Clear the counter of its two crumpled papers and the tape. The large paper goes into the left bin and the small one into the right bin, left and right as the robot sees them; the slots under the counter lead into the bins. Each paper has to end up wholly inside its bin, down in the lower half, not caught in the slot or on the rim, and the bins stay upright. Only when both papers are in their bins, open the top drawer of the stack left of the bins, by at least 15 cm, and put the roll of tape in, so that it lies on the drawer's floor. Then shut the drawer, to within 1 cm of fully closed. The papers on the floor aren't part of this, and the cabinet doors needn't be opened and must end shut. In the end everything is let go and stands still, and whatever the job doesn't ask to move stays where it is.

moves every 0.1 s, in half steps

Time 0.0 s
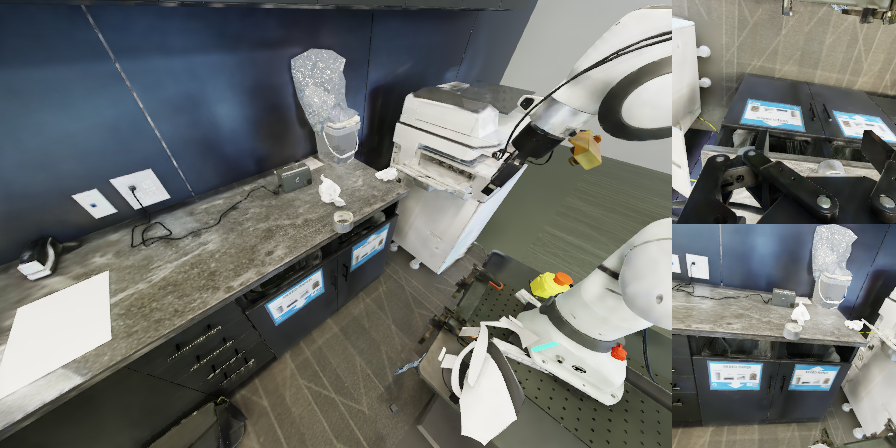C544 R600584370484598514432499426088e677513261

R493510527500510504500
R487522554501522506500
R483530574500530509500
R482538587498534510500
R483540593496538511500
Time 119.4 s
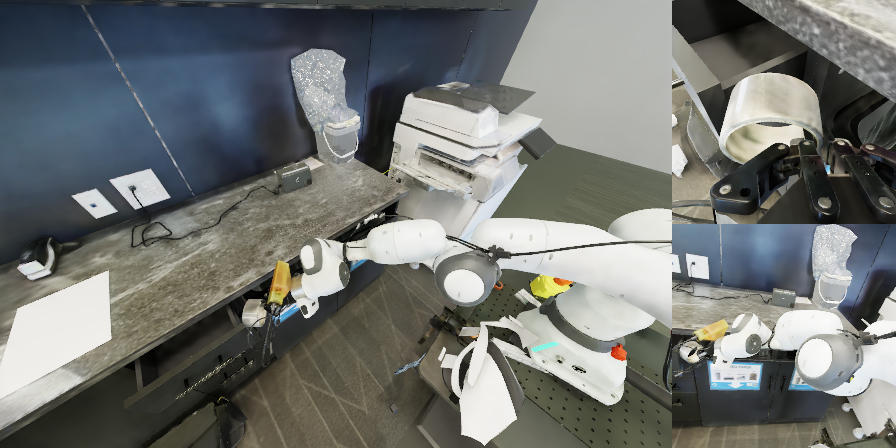C544 R428682335416555500500499600013e569607320

R498506446493494499490
R499506448495494498490
R498506452496496500490e497502484
R498506457
R498506461
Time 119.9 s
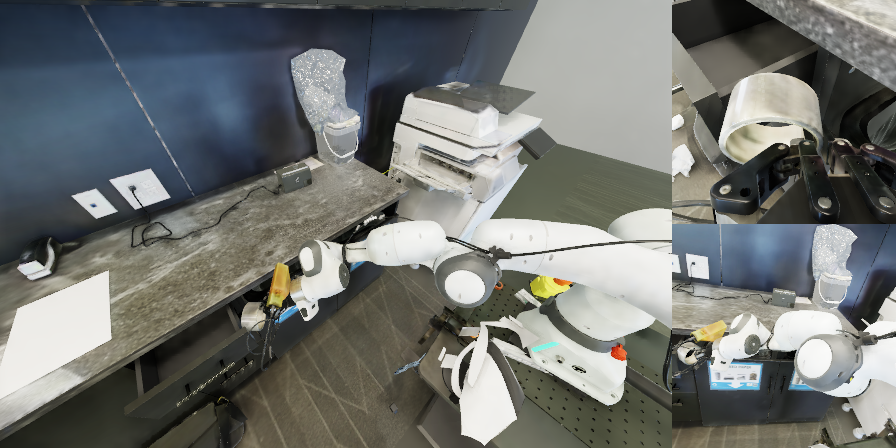C544 R428683332417555498499501600013e569607320

R498504470
R499504483
R500500500
R500500500500500500490
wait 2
R516504506495500494490
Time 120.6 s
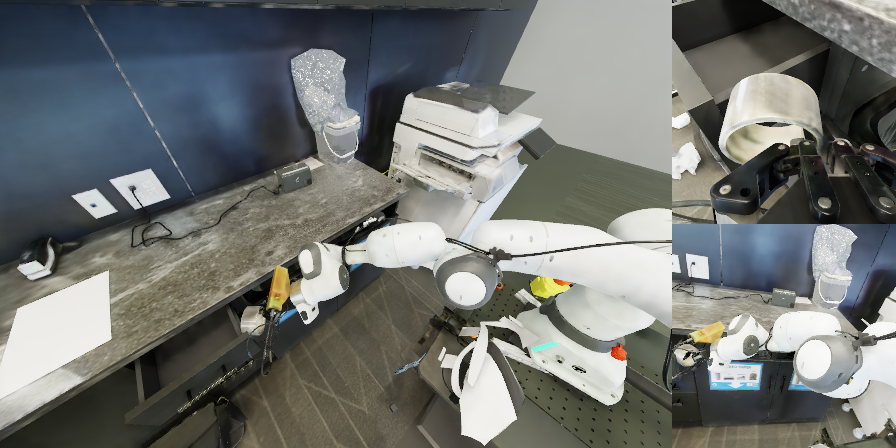C544 R429683329417556496497502600013e569607319

R531510515492498488490
R546512523490498483490
R554510537491498480490
R557506549492502477490
R556502560494504476490
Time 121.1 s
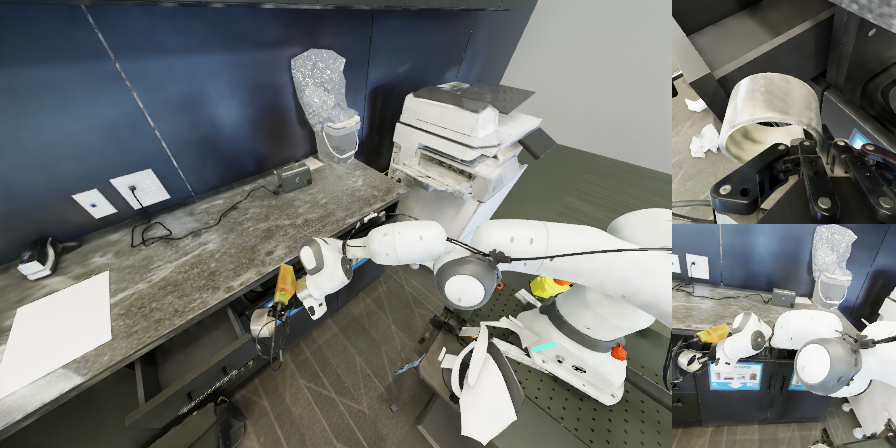C544 R438687328424564488496513599013e570607321

R555496568496506477490e509496535
R554492572498508477490e511494539
R550486572497510479490
R541482563496512482490
R531480554498510486490
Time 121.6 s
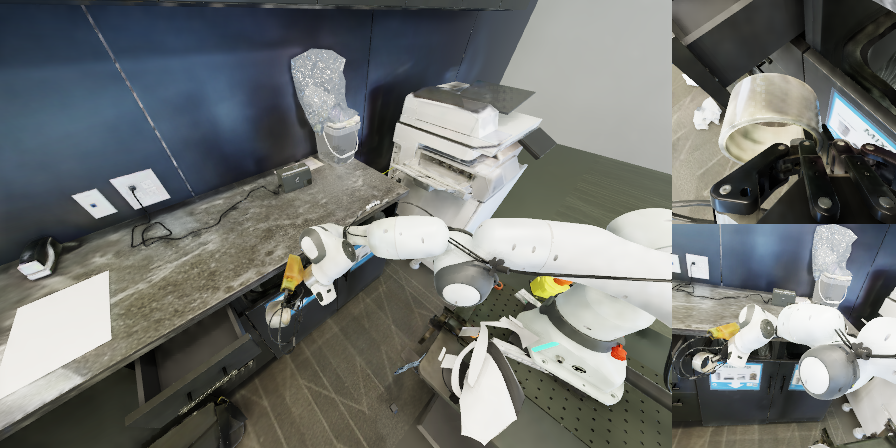C544 R449688337435575488501517599013e571607325

R522480545498510490490
R518480540499510492490
R515482537499508494490
R512482536502508495490e507494525
R510482537502506495490e507492525
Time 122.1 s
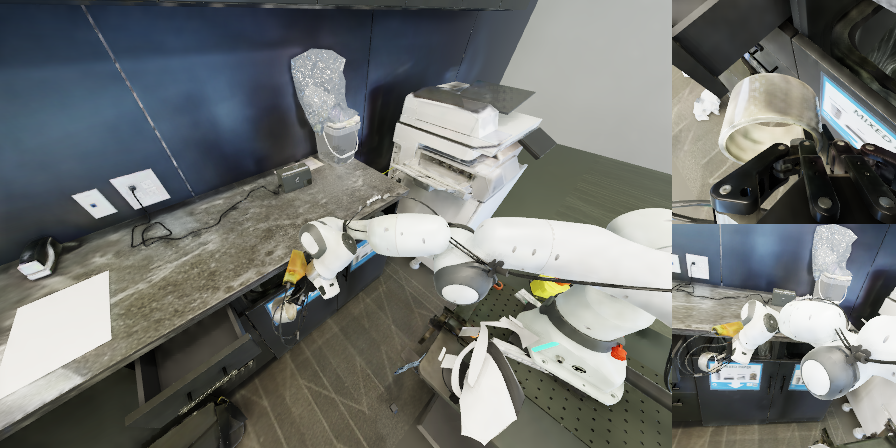C544 R454687340440579488505519598013e571607327

R507482536502506495490
R507480534501506497490
R504482529501506497490e502490514
R500484524
R494484520
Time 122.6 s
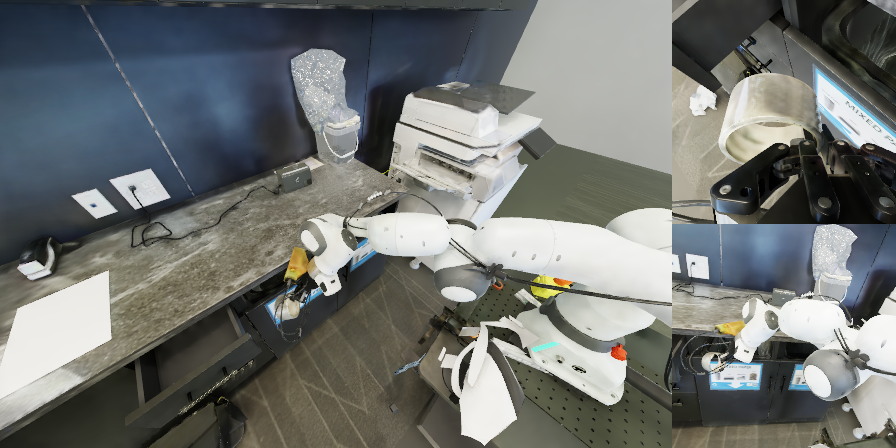C544 R456687342443581489507518598013e572606329

R491484519
R491482519
R492484521
R494486520
R496490515
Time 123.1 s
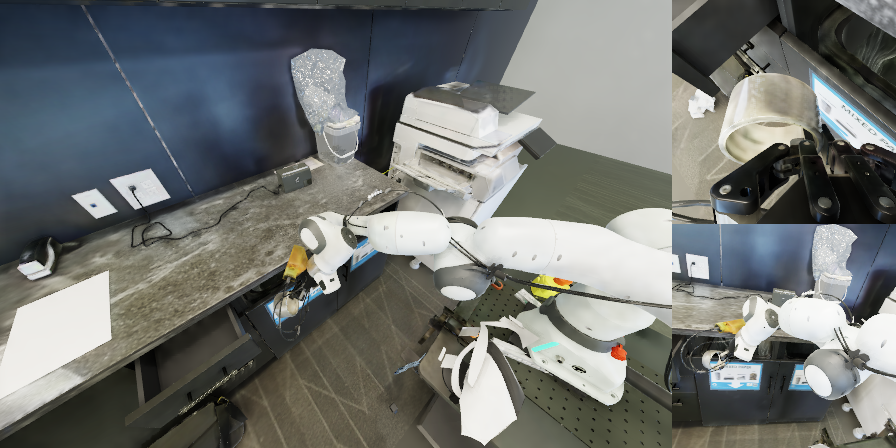C544 R455685343442581490508518598012e572605330

R498496510
R500502504
R501504502
R501504502
hold
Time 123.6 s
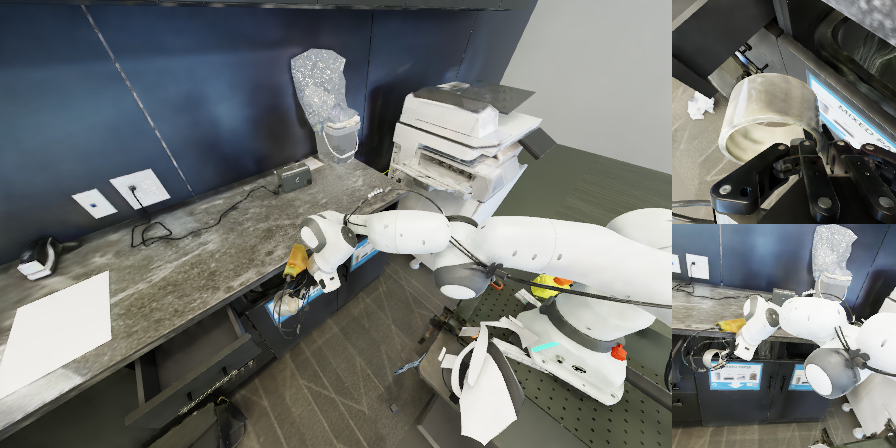C544 R455685344442581490509518598012e572605330

hold
hold
hold
hold
hold
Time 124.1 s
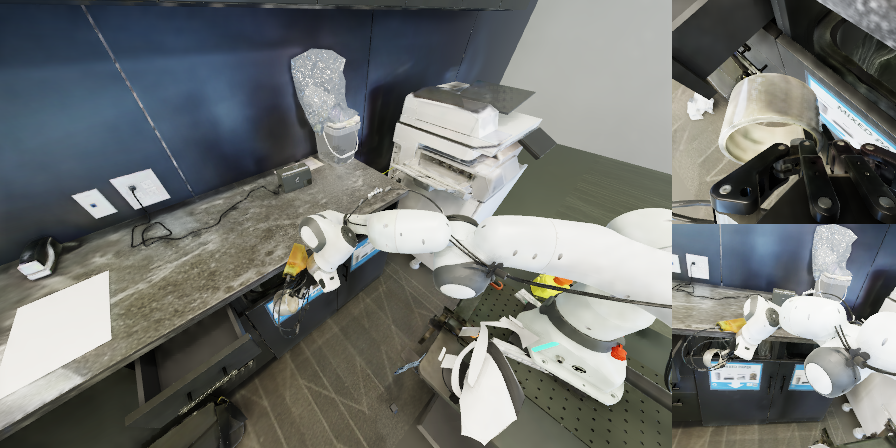C544 R455685345442581490509518598012e572604330

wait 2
R499502494e502506499
R498502486498496501490e499502498
R497506473498492501490e497496499
R498508461496488502490e494488496
R498510451496484502490e491480495
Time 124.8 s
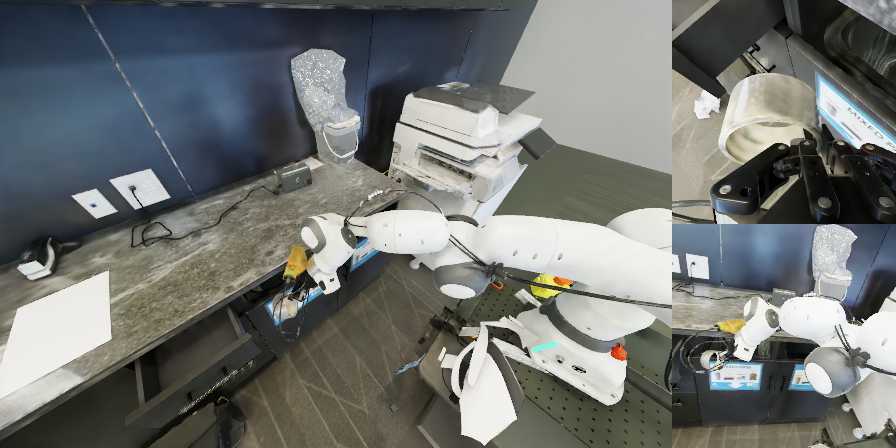C544 R454685341441580486505520598012e571604330

R495508441496482502490e487470495
R494506437495480502490e483458497
R494504437495480502490e481448497
R497500444497480503490e481440502
R499496454497482503490e482436504
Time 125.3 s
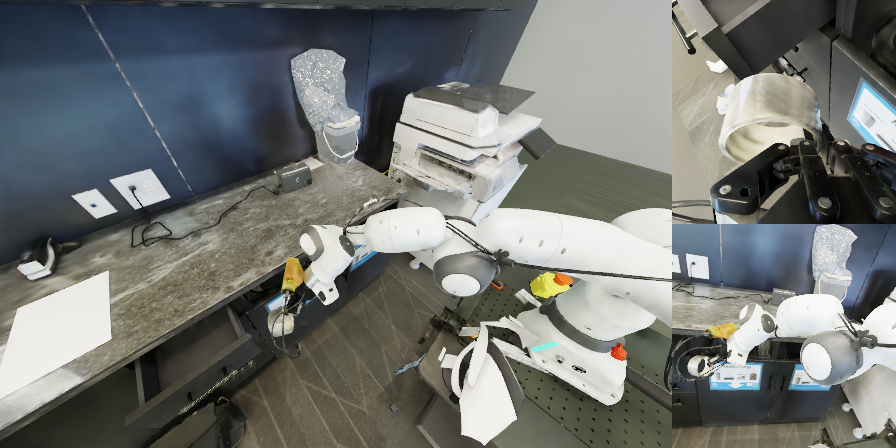C544 R451685327440576476492524597012e569599328

R499494468500486504490e483432501
R498496486502490505490e480426496
R499496498505492506490e477420488
R500490509510494507490e477416484
R504486518511498506490e478414481
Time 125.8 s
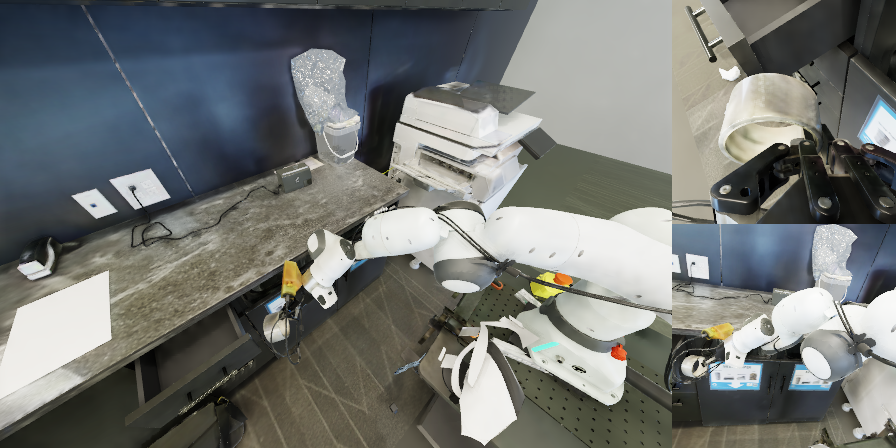C544 R448684324435571473485523596012e567591328

R509486525513500505490e480414480
R511488530515502504490e481418478
R516490535516504502490e485424476
R516492536516506502490e487430477
R517492538518506501490e489436476
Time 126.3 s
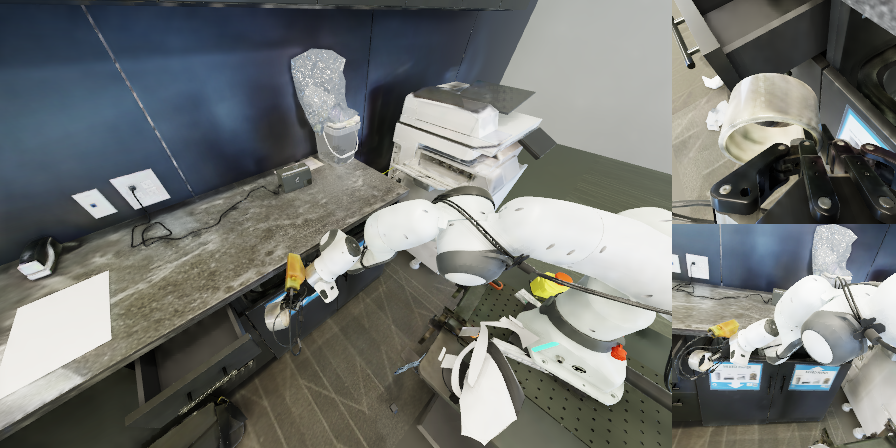C544 R448682333430569481488515598012e565581326

R518492536517506499490e492444477
R519494529514504498490e493452479
R515492519512504497490e494460481
R510492508508502499490e494470483
R505494498506500499490e495480485
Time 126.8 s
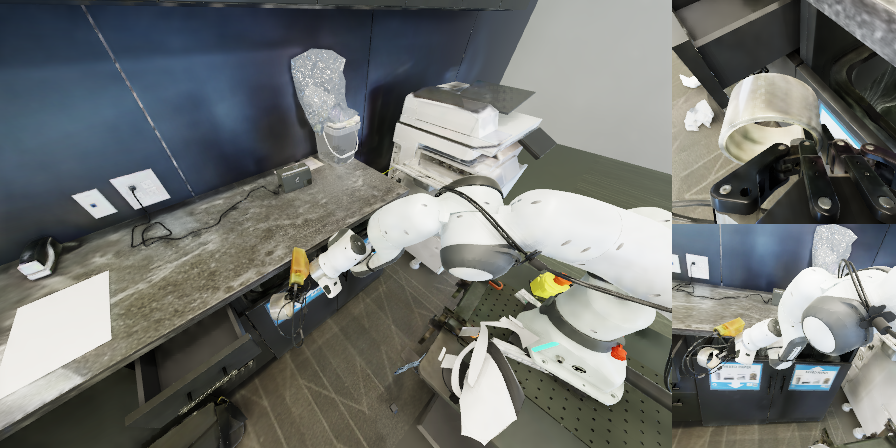C544 R451681341429570489493508599012e564574325

R502496490
R500496485
R497496484
R493496485
R494496487
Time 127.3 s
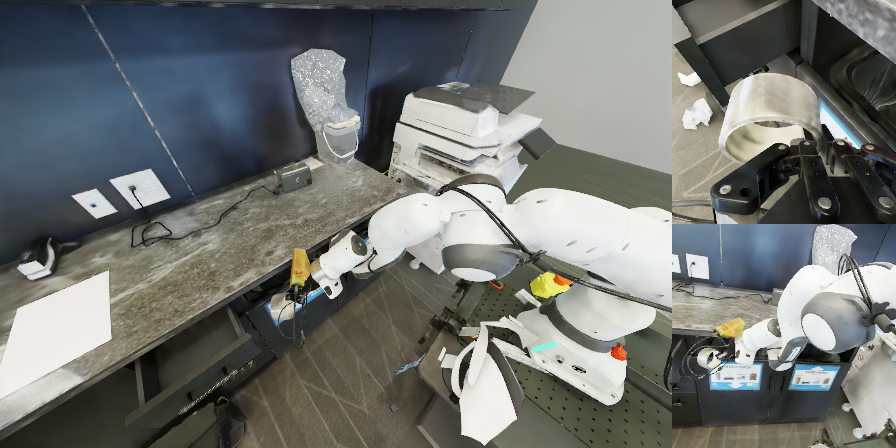C544 R451681340430570490492507599012e564572324

R495498494
hold
hold
hold
hold
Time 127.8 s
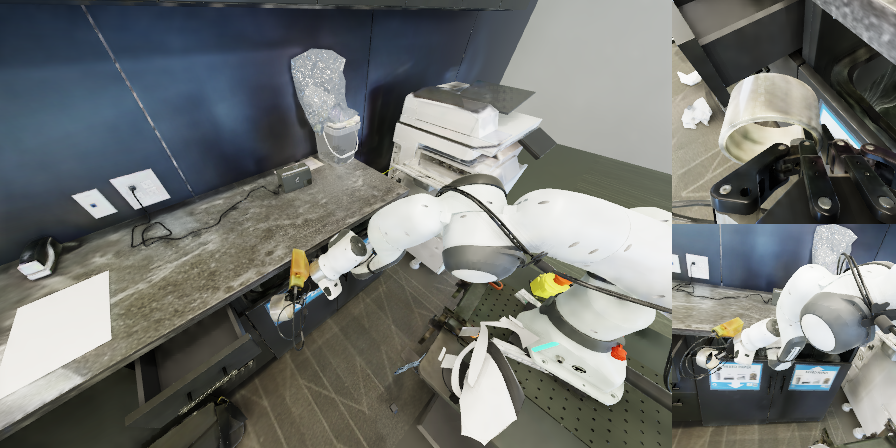C544 R451680339430570490492506599012e563573323

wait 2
R470504492501502508490
R442508482504506518490
R439512477505506520490
R427524465506506524490
R419528462509504525490
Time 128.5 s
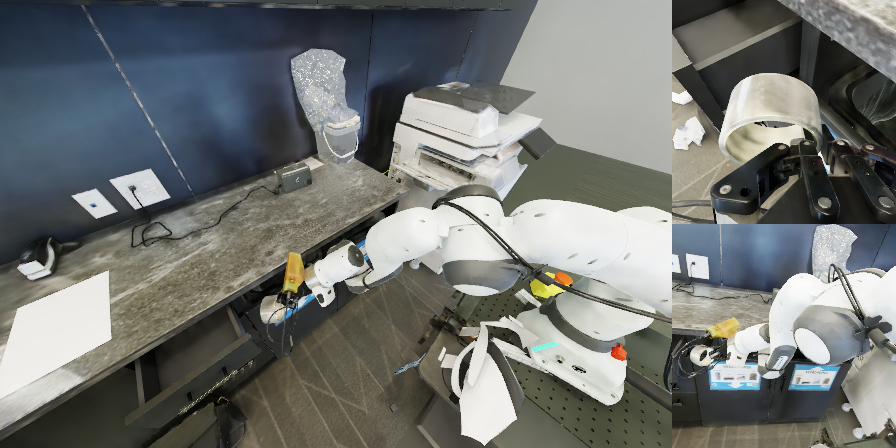C544 R442680337423564495497504600012e562577319

R432522471507502521490
R440516468506498517490
R445510470504498514490
R449504470503496512490
R455502463502494510490
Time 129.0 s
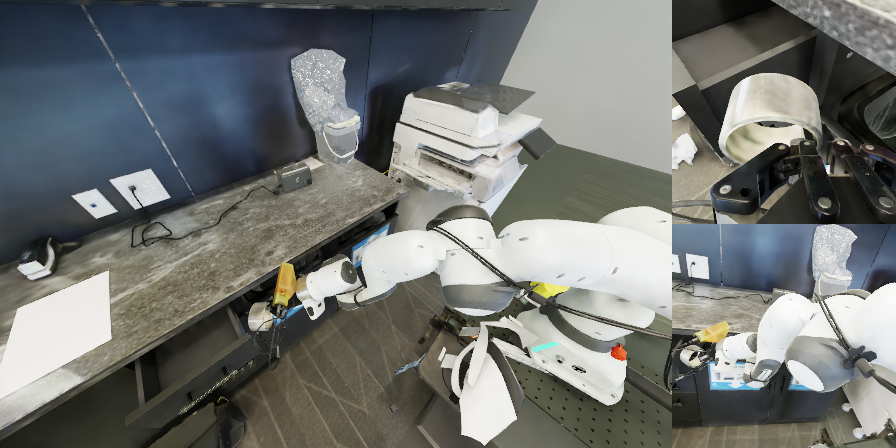C544 R434683332419559498498501600012e562586315

R472502453501488506490
R489502446500484504490
R512504429498478501490
R528502415497472499490e499484503
R528500421497474499490e497482503
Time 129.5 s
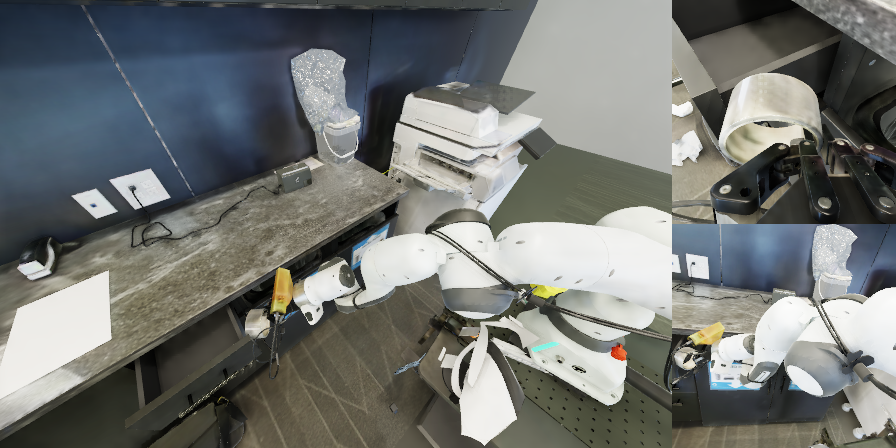C544 R433683326419558494492499600012e562588314

R542500402495472498490
R551498389494470496490
R550496392494472496490
R558496384495472494490
R564494379495474494490
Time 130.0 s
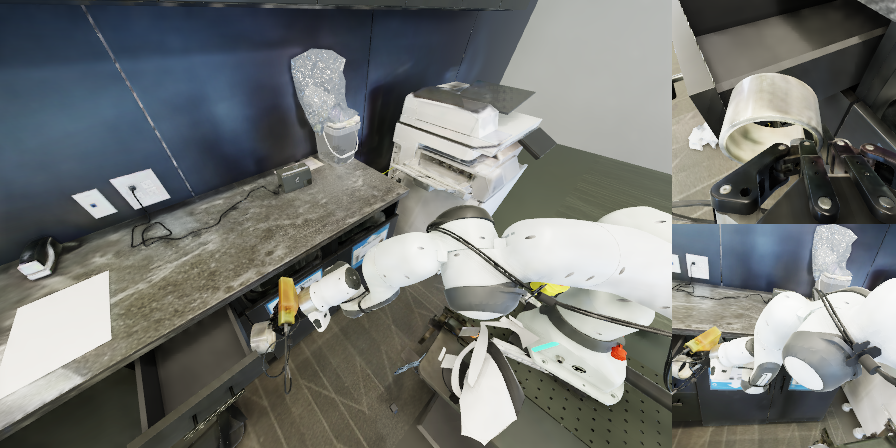C544 R439684315421559485481500598012e562583311

R561494387496478495490
R564492384496478495490
R566492385496480495490
R561490398497482497490
R557488408497486497490
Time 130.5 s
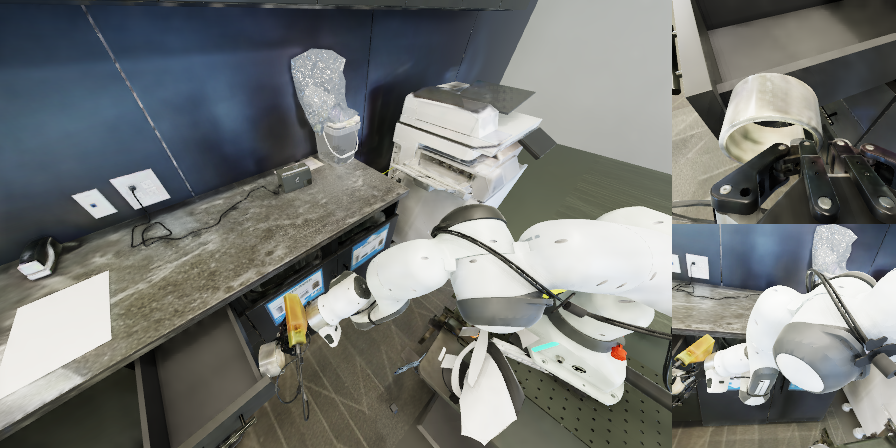C544 R448684300425562477472502596012e560577304

R550488421497488497490
R544488432497490499490
R537486442497490499490
R529486456496492502490
R525486463496492502490
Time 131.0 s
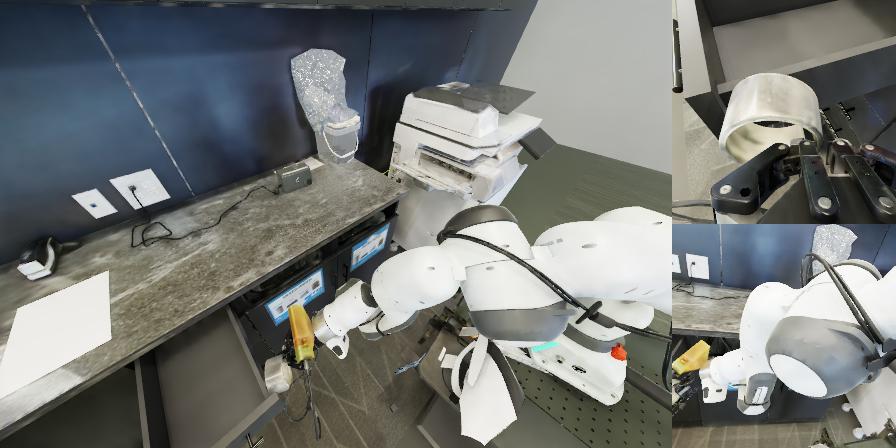C544 R454684292427563474469503595012e560573298

R522488466497494503490
R522488466497494503490
R523488463497494503490
R524490461496492502490
R525490458496492502490
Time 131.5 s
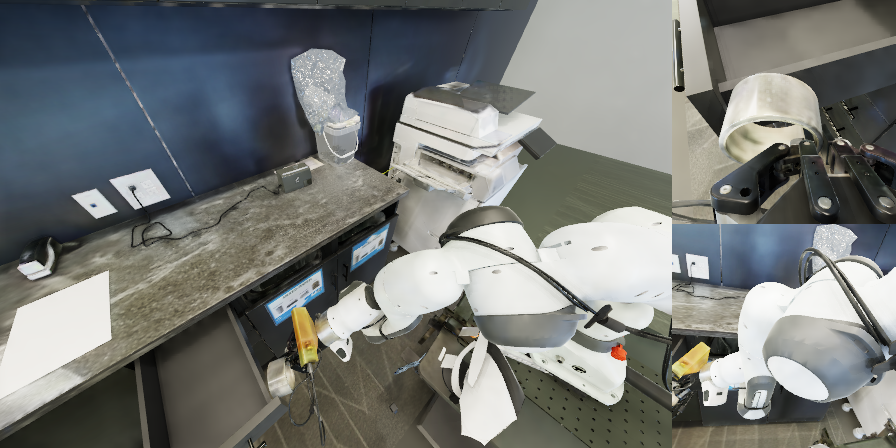C544 R456684290427563474468503595012e560571296

R520490462496492502490
R516490467497494503490
R514488472497494503490
R511490475497494503490
R509490476497494503490
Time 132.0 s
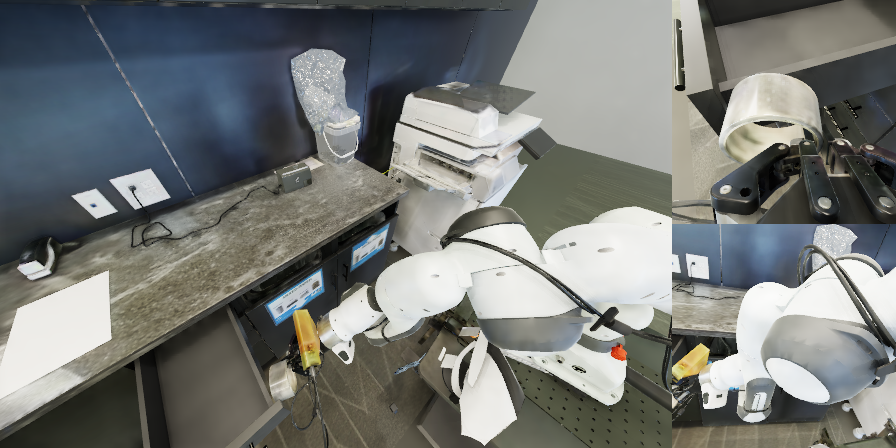C544 R457684289427563473467503595012e561571295

R509490476497494503490
R507490477
R506490480
R505492482
R501492487
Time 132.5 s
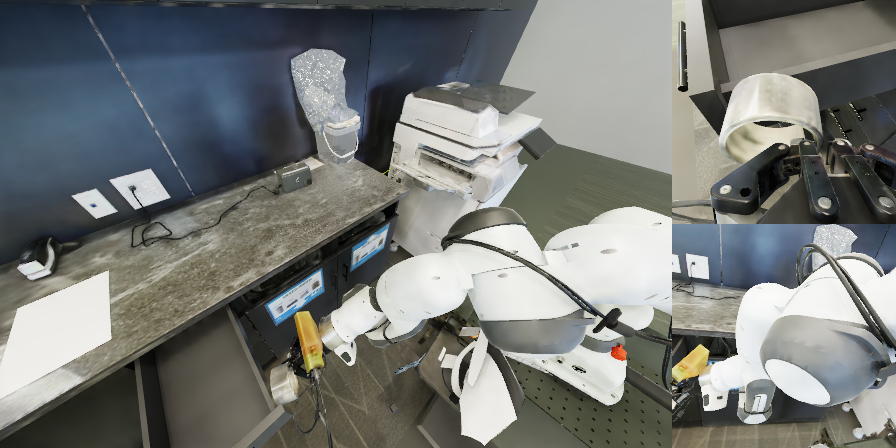C544 R458683286427562471465503594012e561571295

R499494492
R497496497
hold
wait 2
R497502503
R487482545477518484490
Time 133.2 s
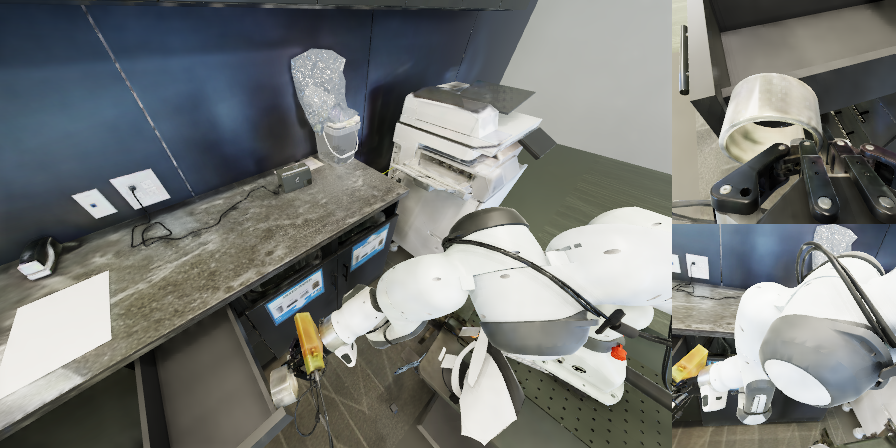C544 R459682285427561470466505594012e561569296

R479460589456536470490
R468442613441552461490
R457428633436564461490
R456430601439574466490
R463444554440582470490
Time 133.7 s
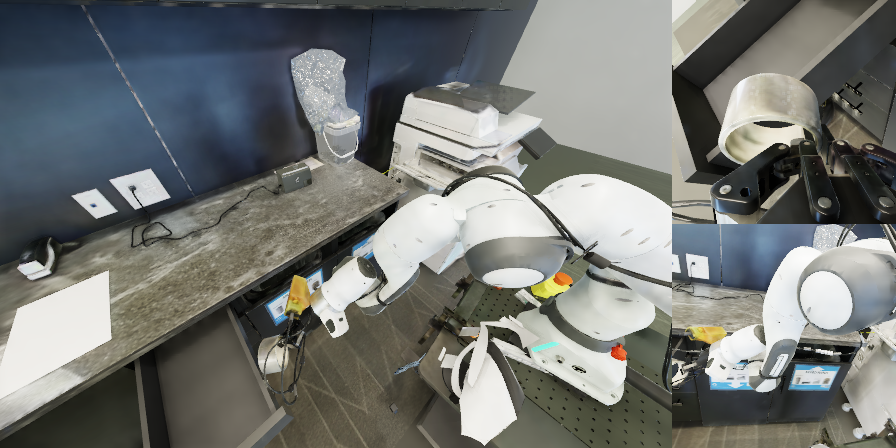C544 R453670301430564470501544590012e563560314

R472460510440584470490
R482470489440588468490
R490472492440590468490
R495468504441592467490
R498464514441592467490
